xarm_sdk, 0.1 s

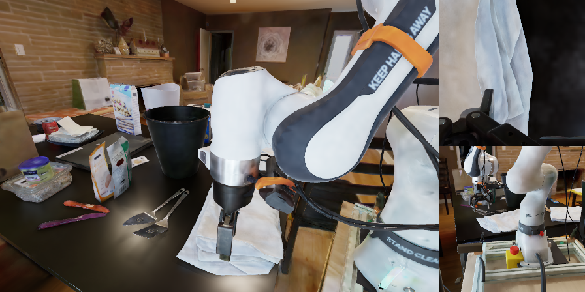R 307 240 121, -2 0 -100, -41 91 1, 89. Camera 156 500 480, 53 -74 -41, -80 -60 4
arm.set_servo_cartesian([306.6, 239.6, 121.0, 179.7, -1.0, -155.6])
arm.set_gripper_position(850)

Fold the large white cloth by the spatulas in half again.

arm.set_servo_cartesian([311.3, 236.9, 123.9, 180.0, -0.4, -155.6])
